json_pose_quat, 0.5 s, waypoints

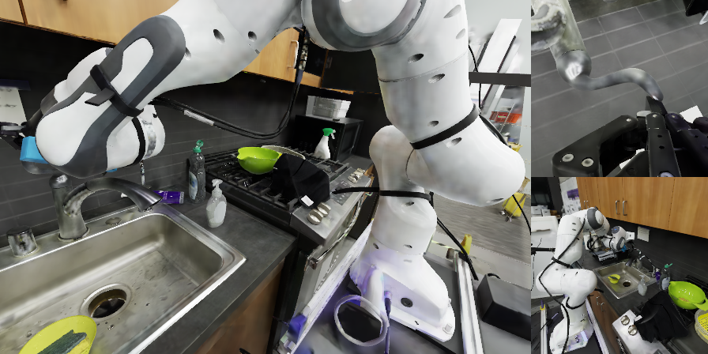R 674 491 396, 72 37 -58, -12 90 42, 0. Camera 8 525 585, 55 -75 -38, -77 -63 12
{"arm": {"position": [0.674, 0.491, 0.396], "rotation": [0.399, 0.030, 0.890, 0.220], "gripper": 0.000}}

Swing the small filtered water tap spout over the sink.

{"arm": {"position": [0.671, 0.497, 0.388], "rotation": [0.409, 0.030, 0.885, 0.222]}}
